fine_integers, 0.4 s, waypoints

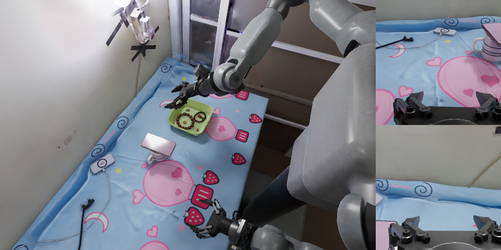R 562 -159 213, 74 8 -67, 8 -100 -3, 89. L 302 211 129, 82 -12 -57, -15 -99 0, 89. Camera 266 370 979, 19 -49 -85, -93 -37 1
56191,-15883,21335,-28134,-903,-12471,8940,30244,21063,12855,27148,-2046,14311,8940

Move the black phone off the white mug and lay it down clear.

48785,-1281,15666,-29856,-77,-9513,8940,30244,21063,12855,27148,-2046,14311,8940
